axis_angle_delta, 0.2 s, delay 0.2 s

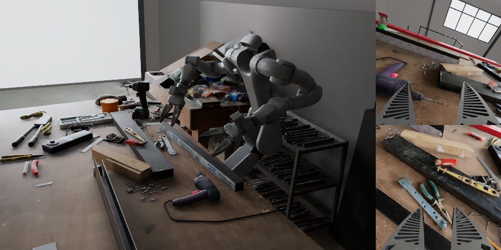R 396 -235 111, 52 27 -81, 60 -79 13, 70. L 353 252 152, 93 -3 -37, 10 -94 32, 119. Camera 977 1679 822, -33 -88 -34, -94 35 0

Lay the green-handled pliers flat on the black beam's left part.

right position: 2.6 -0.7 -1.3; rotation: -0.51 0.54 0.67 18.8; gripper: 5.7
left gripper: 11.8
